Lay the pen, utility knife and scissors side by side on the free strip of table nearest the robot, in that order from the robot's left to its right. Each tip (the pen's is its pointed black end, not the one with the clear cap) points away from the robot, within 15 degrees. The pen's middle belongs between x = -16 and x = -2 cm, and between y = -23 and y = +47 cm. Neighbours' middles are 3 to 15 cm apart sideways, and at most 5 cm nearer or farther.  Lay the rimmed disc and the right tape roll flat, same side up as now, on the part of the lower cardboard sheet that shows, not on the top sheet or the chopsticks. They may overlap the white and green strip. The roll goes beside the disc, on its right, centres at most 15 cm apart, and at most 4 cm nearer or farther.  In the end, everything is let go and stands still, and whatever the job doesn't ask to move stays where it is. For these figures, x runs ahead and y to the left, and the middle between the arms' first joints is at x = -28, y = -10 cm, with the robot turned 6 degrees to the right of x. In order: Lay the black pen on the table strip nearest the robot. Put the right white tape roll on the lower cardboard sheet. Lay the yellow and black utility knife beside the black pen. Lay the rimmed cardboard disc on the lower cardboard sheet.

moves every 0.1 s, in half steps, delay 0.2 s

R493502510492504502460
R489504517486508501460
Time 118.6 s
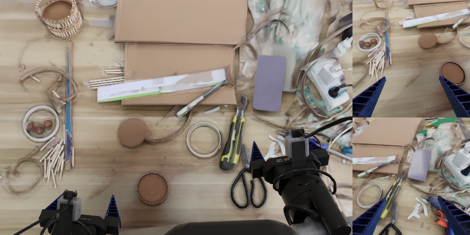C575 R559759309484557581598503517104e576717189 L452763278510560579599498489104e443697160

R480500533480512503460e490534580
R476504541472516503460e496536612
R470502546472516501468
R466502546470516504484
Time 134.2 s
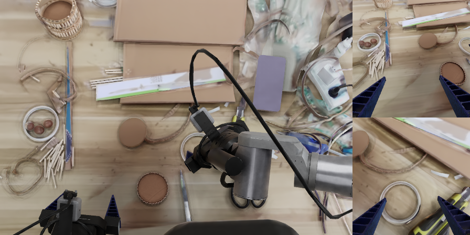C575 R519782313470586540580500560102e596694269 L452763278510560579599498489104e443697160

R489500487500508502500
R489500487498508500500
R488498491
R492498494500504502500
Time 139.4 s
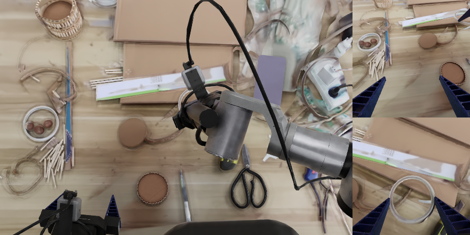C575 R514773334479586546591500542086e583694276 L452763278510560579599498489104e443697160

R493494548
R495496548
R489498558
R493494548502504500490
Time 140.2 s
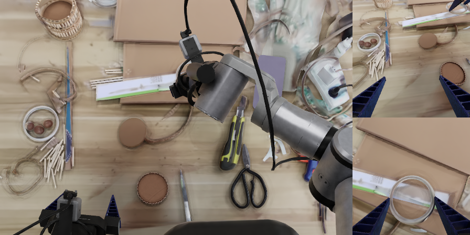C575 R512773352479586546591500541086e571691280 L452763278510560579599498489104e443697160

R495500518
R495504510
R494512506
R494512504
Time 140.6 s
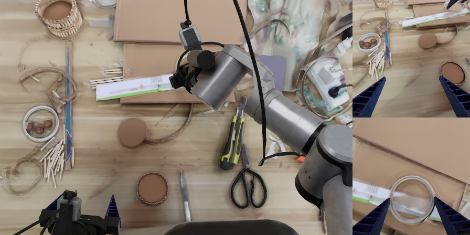C575 R512775358480586546592500539086e565690281 L452763278510560579599498489104e443697160

R496510502
R496508502
R494510502
R494510502
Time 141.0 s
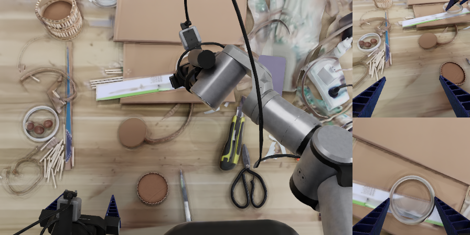C575 R512777359480586546592500539086e563690281 L452763278510560579599498489104e443697160

R494506500
R494500500
R494498500
R494498500
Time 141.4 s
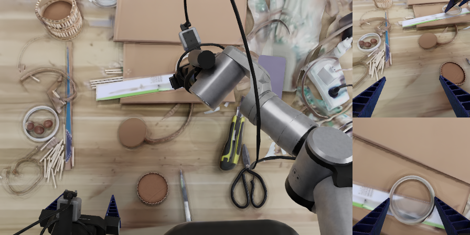C575 R512779359480586546592500539086e561691281 L452763278510560579599498489104e443697160

R494498500
R496498500
hold
hold
hold
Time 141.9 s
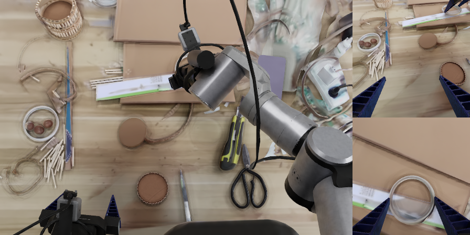C575 R512779359480586546592500540086e561691281 L452763278510560579599498489104e443697160

hold
R500500502500502500517
R500500502500502500517
R500500500500500500514
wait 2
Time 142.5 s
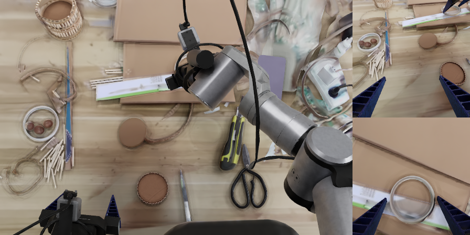C575 R511779359480586546592500539100e560691281 L452763278510560579599498489104e443697160

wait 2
R508478492496506500500
R511456487494512500500
R516458469492518500500
R523474447488522499500
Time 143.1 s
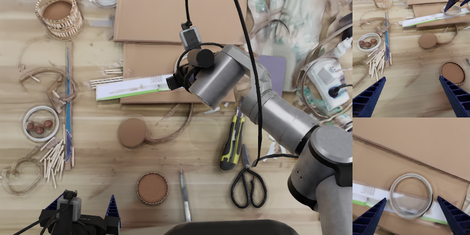C575 R512777358481587545593501537102e562690281 L452763278510560579599498489104e443697160

R518490459492514500500
R518498459492512500500
R529502443488520499500
R524502457492514500500
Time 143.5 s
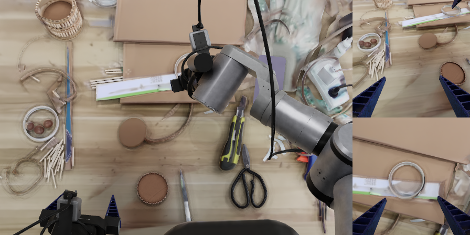C575 R517771350488590541597502522102e571689281 L452763278510560579599498489104e443697160

R520500457492514500460
R531498444488520499460
R524500455492514500467
R522500455492514502486e525516483
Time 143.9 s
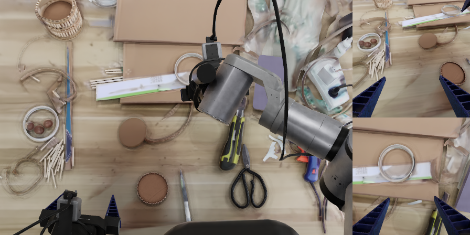C575 R524771340494593536600503509079e577690280 L452763278510560579599498489104e443697160

R529500443488520499500e529520479
R524502455492516500500
R522500457492514500500
R531500446488520499500
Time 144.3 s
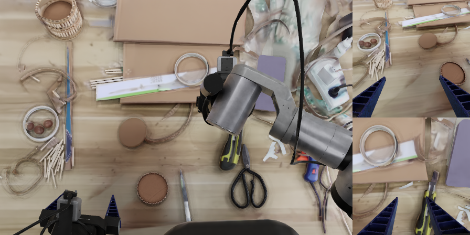C575 R529771330499595530600503496056e583693277 L452763278510560579599498489104e443697160

R522500455492516502500
R516510463492512502500
R518518465492514500500
R518520469492514500500
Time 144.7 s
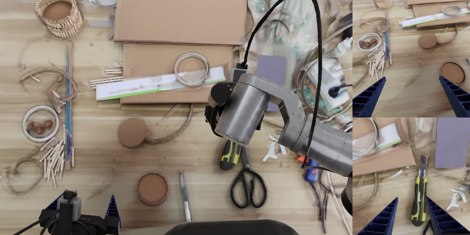C575 R534771322502597524599502484056e587694274 L452763278510560579599498489104e443697160

R513514477494510500500
R507516486496506500500
R502518492
R500518494498502500500
